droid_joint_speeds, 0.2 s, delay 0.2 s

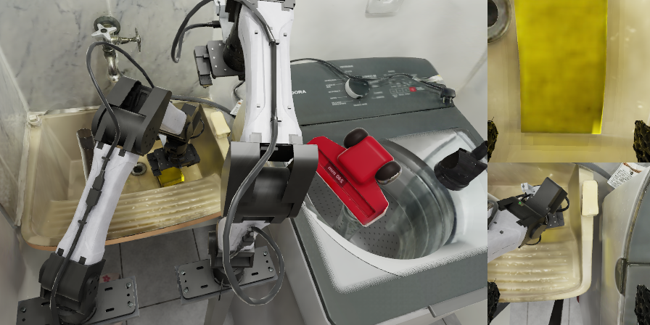R joints -13 77 98 -85 -6 -13, 271 -188 835, 45 0 -89, 1 -100 1, 94. L joints -34 144 91 -27 -11 -45, 404 -94 405, 24 6 -97, 20 -98 -1, 94. Camera -250 1 1253, 57 -29 -77, -29 -95 14

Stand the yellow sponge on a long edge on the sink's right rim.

[0.00, 0.00, 0.00, 0.00, 0.00, 0.00, 0.00, 0.02, 0.12, 0.10, 0.04, 0.01, 0.02, 0.00]
